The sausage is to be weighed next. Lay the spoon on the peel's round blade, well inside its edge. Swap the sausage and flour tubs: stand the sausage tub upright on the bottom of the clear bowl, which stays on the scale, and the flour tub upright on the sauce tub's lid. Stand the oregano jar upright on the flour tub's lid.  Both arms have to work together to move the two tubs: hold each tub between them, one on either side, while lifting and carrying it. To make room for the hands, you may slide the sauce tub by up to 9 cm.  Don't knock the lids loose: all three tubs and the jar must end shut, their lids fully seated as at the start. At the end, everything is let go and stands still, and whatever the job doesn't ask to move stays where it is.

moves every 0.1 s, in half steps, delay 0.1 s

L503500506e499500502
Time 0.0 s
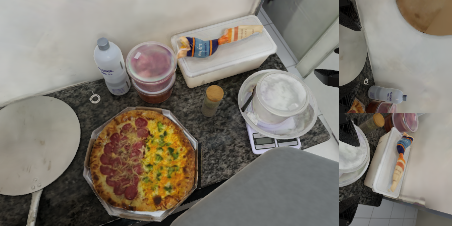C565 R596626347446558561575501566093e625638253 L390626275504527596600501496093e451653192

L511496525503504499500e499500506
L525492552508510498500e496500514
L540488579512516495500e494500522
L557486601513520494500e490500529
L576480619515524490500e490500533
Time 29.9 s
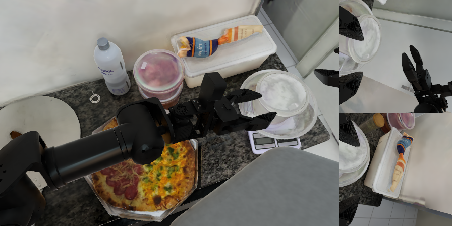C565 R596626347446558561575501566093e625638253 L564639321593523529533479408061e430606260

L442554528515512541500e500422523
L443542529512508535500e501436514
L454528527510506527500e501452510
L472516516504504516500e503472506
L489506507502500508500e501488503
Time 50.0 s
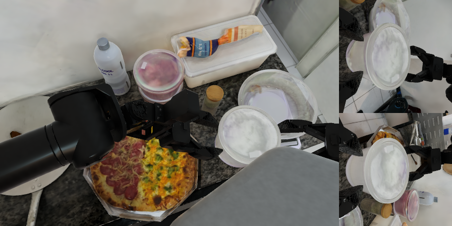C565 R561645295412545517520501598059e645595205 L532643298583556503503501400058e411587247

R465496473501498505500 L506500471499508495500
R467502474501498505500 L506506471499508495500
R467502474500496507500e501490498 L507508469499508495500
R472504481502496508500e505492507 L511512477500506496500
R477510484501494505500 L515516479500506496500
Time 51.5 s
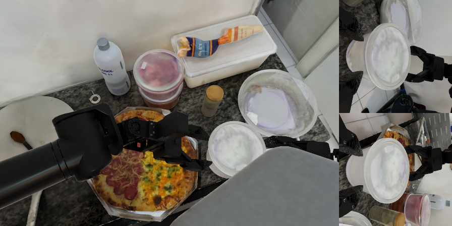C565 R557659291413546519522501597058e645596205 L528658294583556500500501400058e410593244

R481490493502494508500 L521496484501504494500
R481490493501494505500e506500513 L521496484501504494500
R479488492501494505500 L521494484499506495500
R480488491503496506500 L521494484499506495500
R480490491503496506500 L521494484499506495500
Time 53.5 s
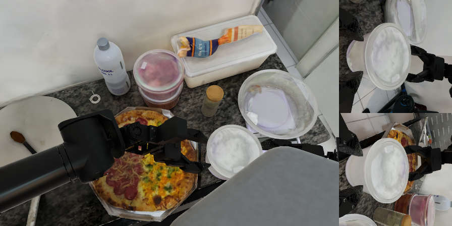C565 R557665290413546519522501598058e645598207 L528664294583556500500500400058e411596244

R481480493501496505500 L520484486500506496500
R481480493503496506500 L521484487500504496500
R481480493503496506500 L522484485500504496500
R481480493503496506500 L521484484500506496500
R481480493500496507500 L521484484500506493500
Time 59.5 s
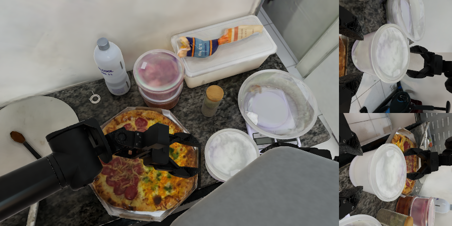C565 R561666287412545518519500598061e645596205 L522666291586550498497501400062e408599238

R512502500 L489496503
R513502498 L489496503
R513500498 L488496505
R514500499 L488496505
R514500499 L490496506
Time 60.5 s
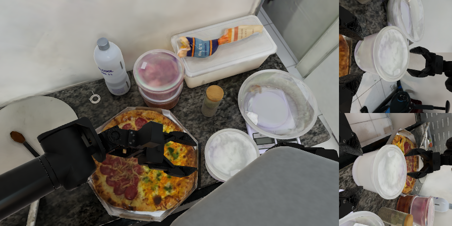C565 R564665287413545518519500598061e645594204 L519664291586550498497501400062e406598236

R505504499 L496502502
R505504499 L496502502
R504502500 L496502502
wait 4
R498490503 L493498508499498502500
R496480507499498497500 L485494514499496502500
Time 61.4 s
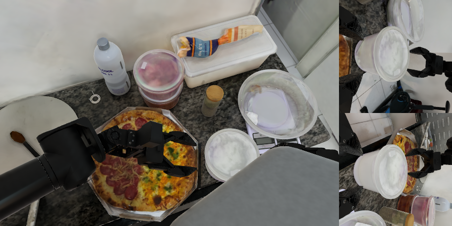C565 R565665287413546518520500598061e645594204 L519664292586551498497501400062e406597236

R490470508 L482492519501494503500
R488468509502496497500 L480492518501494503500
R489470507 L483492518499494502500
R490470508500496496500 L483492518499494502500
R490472508 L481492517499494502500
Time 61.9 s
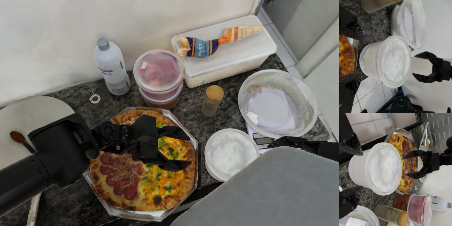C565 R564659289414548517519500598061e646591205 L514662296585552502502500400062e405596235

R490478506 L487494511
R487488511 L488496512500496500500
R483492518499498497500 L487494514499494502500
R479490525e517496538 L483492518499494502500
R479488525502496497500 L484490516502496501500
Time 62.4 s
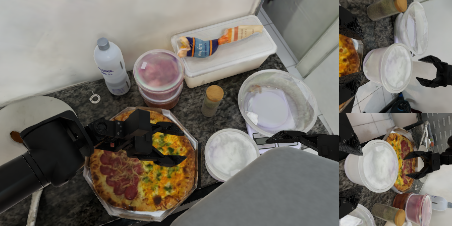C565 R562655293415550515518500598061e648590209 L511661299584553506507500400062e404594234

R481494521 L484494516501494503500
R479490525502498497500 L484494516499494502500
R478490526 L484492516499494502500
R477488524502496497500 L484492516
R480492523 L484492516500494500500
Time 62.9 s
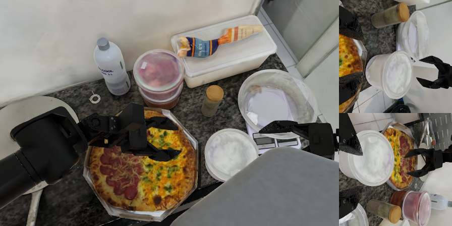C565 R558654299416553514517500599061e651590218 L507660303583555510512499401062e404593233

R479490525 L484492516499494502500
R480492526501498498500 L482494515499494502500
R480494526 L484492516501494503500
R481494528502498497500 L484494516
R482494527e507494551 L484490516500496500500
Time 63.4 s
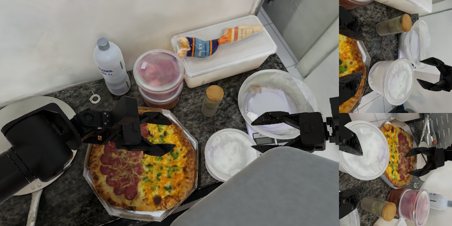C565 R553653304417555513515500599061e653591227 L502658307582556513517499401062e403591232

R481492528502498497500 L483492518500494500500
R483496525 L484494516499494502500
R481496524500498496500 L484494516499494502500
R482496527 L484492516499494502500
R479492527502498497500 L483492518501494503500
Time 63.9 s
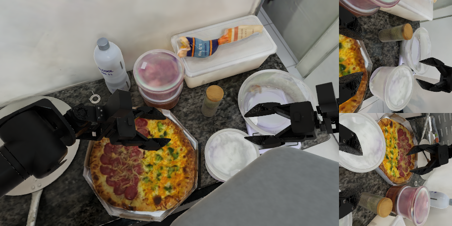C565 R549652310419557511514500599061e654590239 L498657311580557517521499402062e403590232

R482494527 L483492518501494503500
R482492527502496497500 L484492516
R484494528 L484492516499494502500
R481494528 L483492518499494502500
R482496527500500496500 L484492516500494500500
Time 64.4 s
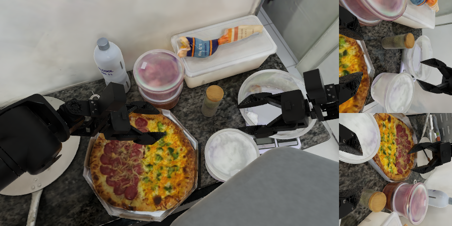C565 R544651316420559510512500599061e654589250 L494655315578559520526499403062e402589231

R483496525 L484494516500494500500
R480492526502498497500 L484494516499494502500
R482494527 L483492518501494503500
R482494527501498498500 L483490518501494503500
R482494527499498497500 L484492516
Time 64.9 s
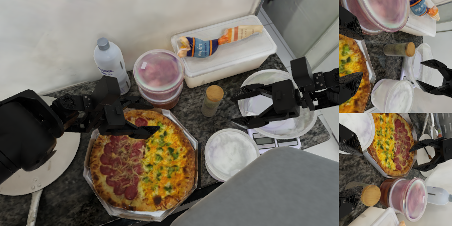C565 R540650322421561509511500599061e652586260 L490654319576560524531499405062e402588231

R482496527500498496500 L484492516499494502500
R482496527 L485494517499494502500
R482494527502498497500 L486492515500496500500
R482494527 L484492516499494502500
R482492527502498497500 L485492514499494502500
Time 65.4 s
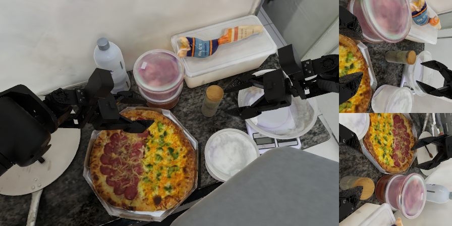C565 R536649328423563508510500600061e648583269 L486652322574561527536498407062e402586231

R482494527 L485490517502496501500
R481494528500498496500 L484494516501494503500
R482494527 L484494516499494502500
R481492528 L485490517499496502500
R482494527502498497500 L484492516499494502500
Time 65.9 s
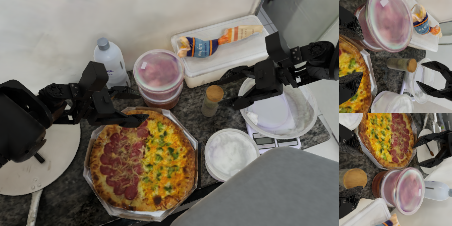C565 R532648334425565506509500600061e644579278 L481651326572563531540499409062e402585231

R482494527 L488492516
R481494524500498496500 L486494515500496500500
R482494527 L485492517499494502500
R480494526e479498527 L486492515499494502500
R482494527501498498500e480500526 L485490517501496503500
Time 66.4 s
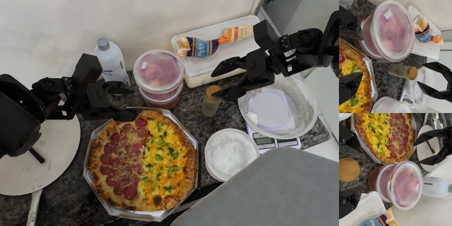C565 R528647340426567506508500600061e639576286 L477649330569564534545498411062e402584232

R482498522500498496500 L485494517501494503500
R481496524 L485492517
R481496521499498497500 L486492515500496500500
R482496522 L486492515499494502500
R487498514 L494496510
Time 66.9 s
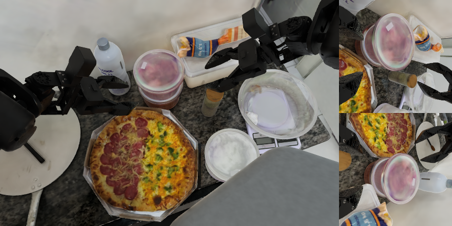C565 R523646346428569505506500600061e634575292 L473648334566565537549499413062e402583233

R489502510499498497500 L499498509
R487504511 L500502512500498500500
R484504511500498496500 L500502512500496500500
R486504508 L501502510
R486502508 L500504507499498502500
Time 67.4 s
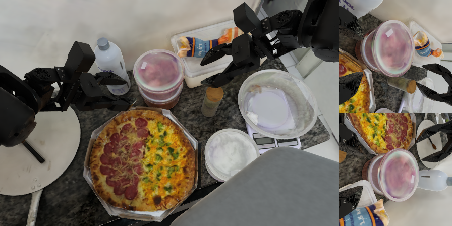C565 R521647349429571503505500600061e629574295 L472647337565565539552500414062e403583234

R488504509 L500504507
R489504507 L503502506500498500500
R489502507 L500502507
R490502508501500498500 L501502505500498500500
R491502507 L502502504
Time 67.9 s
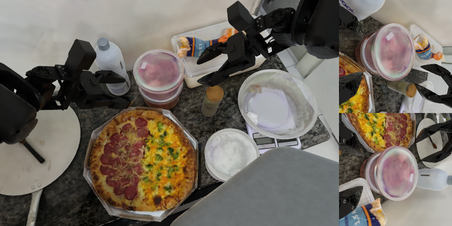C565 R518647351430571503505501600061e627573298 L471648339563566540553500415062e403583235

R493502505 L502502504497498501500
R493502505 L502502504
R491502507499498497500 L501502505
R491502507 L501500505502498501500
R491502504 L501500505
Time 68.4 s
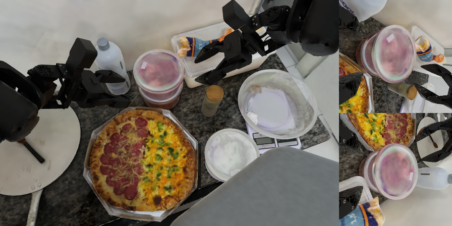C565 R517648352431572503505501600061e624573299 L471649340562567541555500416062e404583236

R493502505 L503500502
R493502505 L502502504
R491500504 L502502504498498499500
R491500504 L502502504
R494500503 L502502504
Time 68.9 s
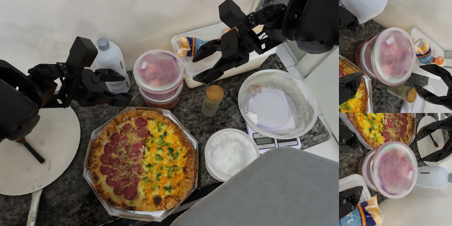C565 R515648354431572503504501600061e622573301 L471649341562567542556500417062e404583236

R495500501
R497500498
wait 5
R491508499 L507508504
R483518502 L516516509
R479524500 L521520512
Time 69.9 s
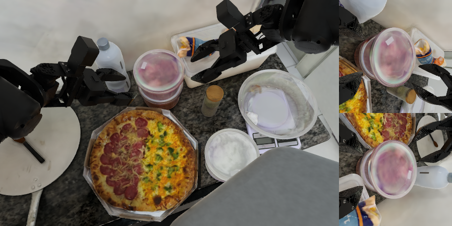C565 R514649354431572502504500600061e621573302 L472650342562567542556500417062e405583238

R483522502 L519520511
R483520502 L517518510
R482518503 L517518510
R483516502 L516514509
R488508500 L512510507
